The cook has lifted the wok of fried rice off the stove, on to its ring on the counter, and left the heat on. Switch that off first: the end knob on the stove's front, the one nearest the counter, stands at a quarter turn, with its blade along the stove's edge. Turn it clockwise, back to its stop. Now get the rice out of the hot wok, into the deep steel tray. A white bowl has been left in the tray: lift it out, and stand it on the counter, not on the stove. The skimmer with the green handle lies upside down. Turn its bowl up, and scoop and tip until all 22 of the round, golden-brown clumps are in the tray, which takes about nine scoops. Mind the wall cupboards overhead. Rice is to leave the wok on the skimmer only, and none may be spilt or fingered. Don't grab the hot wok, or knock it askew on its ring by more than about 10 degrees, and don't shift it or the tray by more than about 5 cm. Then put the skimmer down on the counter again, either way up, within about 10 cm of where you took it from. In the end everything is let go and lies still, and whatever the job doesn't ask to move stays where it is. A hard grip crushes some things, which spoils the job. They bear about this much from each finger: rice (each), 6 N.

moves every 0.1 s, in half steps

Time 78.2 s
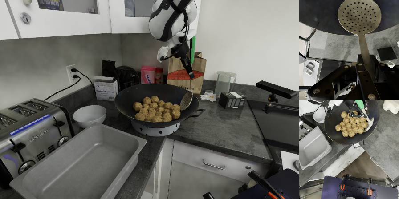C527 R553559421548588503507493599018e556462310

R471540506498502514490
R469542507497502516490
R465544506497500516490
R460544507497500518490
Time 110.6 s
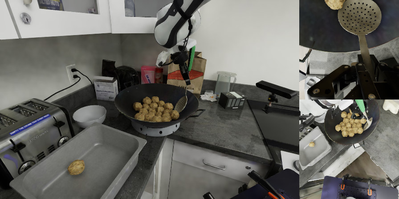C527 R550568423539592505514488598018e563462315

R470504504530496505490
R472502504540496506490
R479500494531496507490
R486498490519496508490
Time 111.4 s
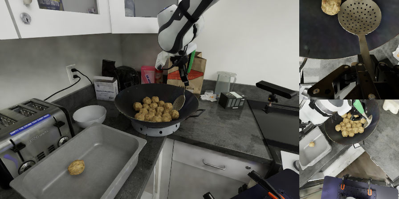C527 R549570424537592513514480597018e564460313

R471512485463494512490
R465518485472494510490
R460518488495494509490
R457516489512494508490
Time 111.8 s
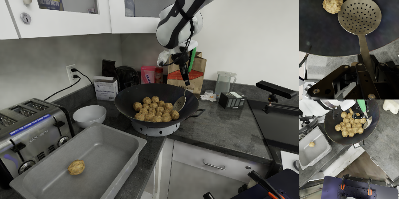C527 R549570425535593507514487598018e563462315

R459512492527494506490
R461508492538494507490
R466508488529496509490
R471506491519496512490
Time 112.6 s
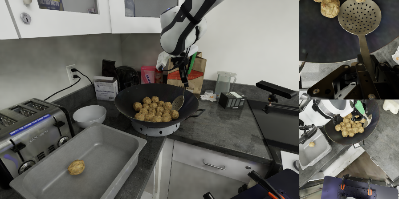C527 R548571425533593517514477596018e565460313

R464510489487494509490
R460510486489494507490
R460510486489494507490
R460510486489494507490
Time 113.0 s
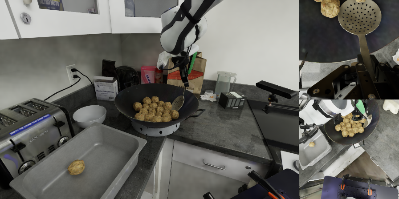C527 R549571425533593516514478597018e565460313

R460510486489494507490
R461510484491496508490
R461510484491496508490
R461510484491496508490
R468500488497498503490
R475492493501502496490
R475496486488502499490
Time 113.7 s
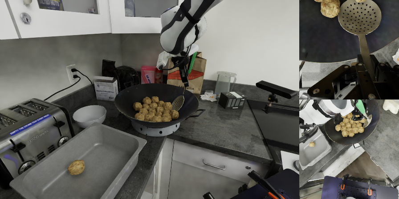C527 R548571425534593516514478597018e565460313

R474500482472502502490
R474502484474500505490
R471508485477496508490
R467512490496494507490
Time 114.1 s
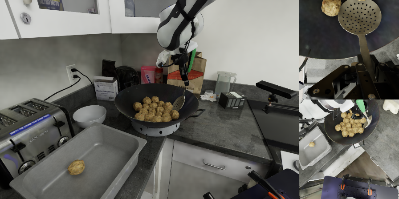C527 R549570425534593510516484597018e564461315

R467510492513494506490
R466506496527494506490
R467502499538494505490
R469500499531496507490
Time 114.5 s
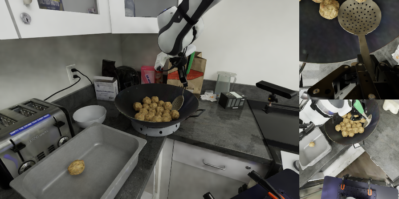C527 R547572425536591519514475596018e564460313

R474498505522496511490
R478500504500496515490
R476502503483494516490
R473506498468494518490
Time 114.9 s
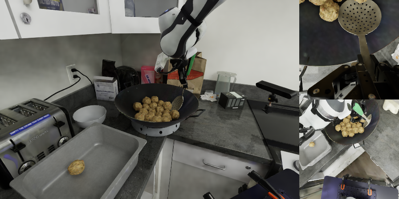C527 R547572424534592519516475595018e565459312

R471508493458494517490
R464512489464494514490
R456516485473492513490
R452518486495492511490
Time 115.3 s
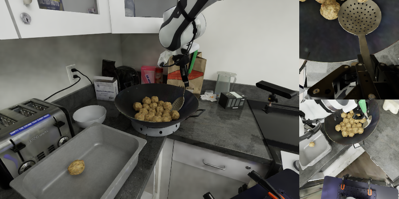C527 R549572426530595509517486598018e564461315

R452514486512492510490
R451512490525492507490
R452510494537492509490
R456510495532494512490
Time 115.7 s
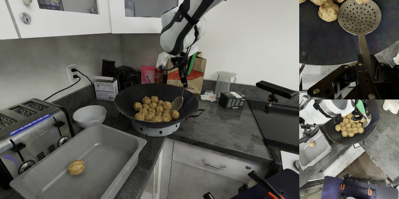C527 R547573425531593518515477596018e565460313

R459510498523494515490
R471504493500496515490
R480500490481496513490
R481498488480496513490
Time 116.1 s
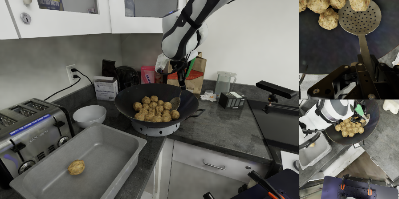C527 R545575425527594520516475596018e565460313

R478498489482494511490
R472498488486494506490
R469498485488494505490
R470498483488494505490
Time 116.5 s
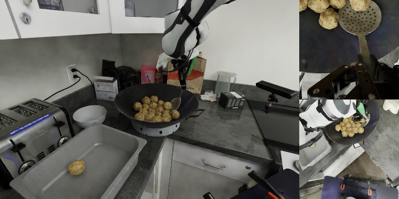C527 R546575426526595518516478596018e565460314

R470498483490494505490
R470498483490494505490
R472498483490494505490
R472498483490494505490
R474494488496498501490
R477490493503500497490
R477494487489500501490
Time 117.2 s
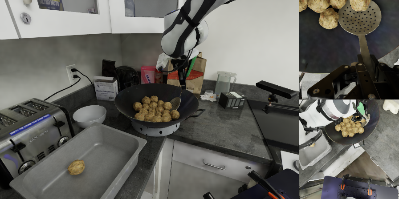C527 R546575426526595518516477596018e565460314

R476498482474500503490
R476500482474500505490
R474502482477496508490
R471502485494494507490
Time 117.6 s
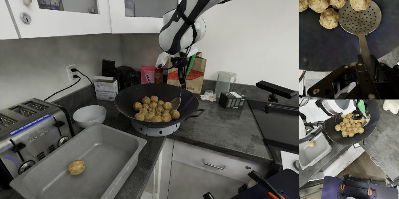C527 R546574427527596513519482597018e564461315

R470502487511494505490
R471500491525492505490
R472496496538492505490
R474496496531494507490
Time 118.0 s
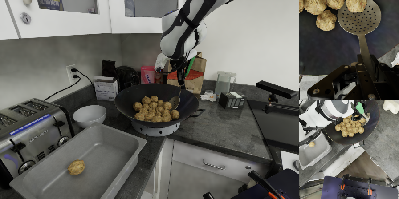C527 R545575427528594521516474595018e564460314

R478494496522496511490
R481496492499498512490
R480500490481498513490
R477502487466496515490
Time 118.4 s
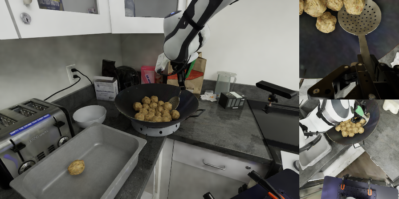C527 R545576426525594523518472594018e565460312

R472506483456494516490
R463508483463492514490
R456510481472492510490
R452512478493492508490
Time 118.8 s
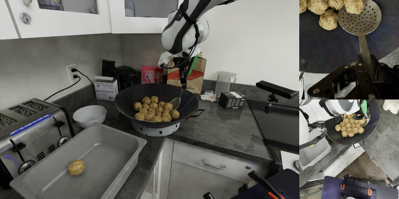C527 R547575428522597513519483597018e565461316

R452512479510492507490
R453508484525490507490
R453506488538492507490
R458506488530494511490
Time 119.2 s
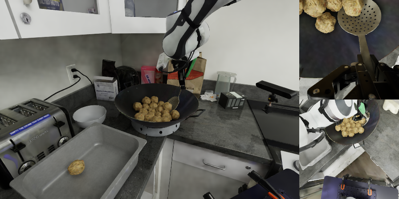C527 R545576428523595523516474595018e565460314

R462504489519496512490
R466504488500496515490
R467506486483496514490
R465506483479496515490
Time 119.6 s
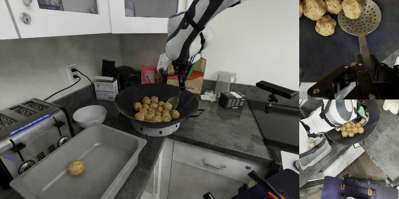C527 R544577427520595525517471594018e566459312

R463504485482496511490
R459504484485494508490
R458504481489494507490
R458504479489494507490
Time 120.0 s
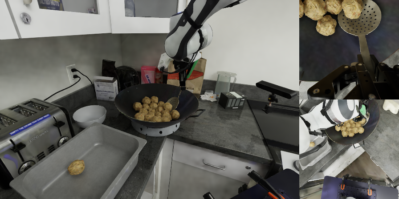C527 R545577428518596521518475595018e566460314

R458504479489494507490
R458504479489494507490
R458504479489494507490
R458504479490492505490
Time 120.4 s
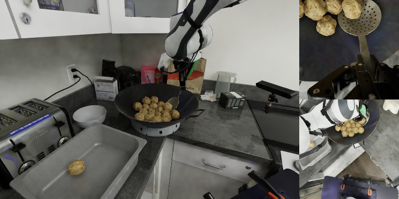C527 R545577428518596521518476595018e566460314

R466504494498492506490
R474502505505492506490
R479500515509492505490
R480500517511492505490
R473502521513490506490
R470502524515488506490
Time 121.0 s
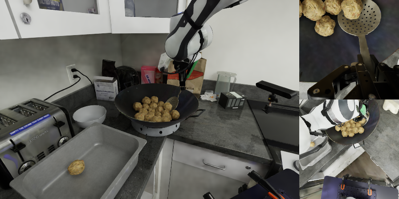C527 R545577429518596523517474595018e566460314

R465502525516486509490
R466502523514488508490
R464500523512486508490
R464500523512484508490
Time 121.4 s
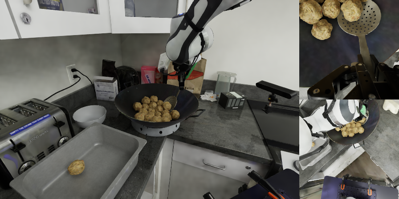C527 R543578430515595527514471595018e566460314

R461500526514482510490
R462498522512484510490
R465498519510488507490
R466496517508490507490
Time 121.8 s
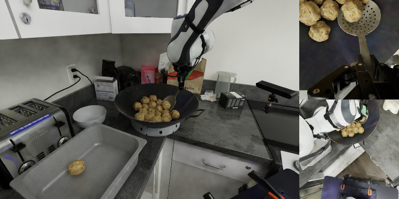C527 R543578431513595530512469594018e566460314

R466496515507492506490
R466496515507492506490
R466496515507492506490
R466496515507492506490
R466496515507492506490
R466496515507492506490
R461500518507488511490
R458502521509486513490
R456504520508486515490
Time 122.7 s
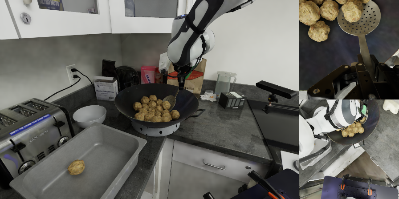C527 R542579432512594531510468594018e566460314

R500500500500500500490
R500500500500500500490
R503496497
R502496499
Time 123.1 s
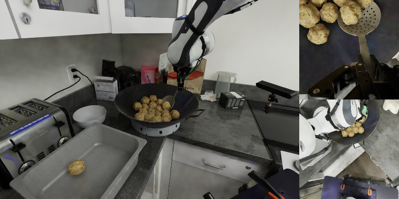C527 R542579432511594531510468594018e566460315

R502496499
R502496499
R502496499
R502496499
R502496499
R502496499
R491492503503496497490
R479488508507490496490
R469488512511488497490
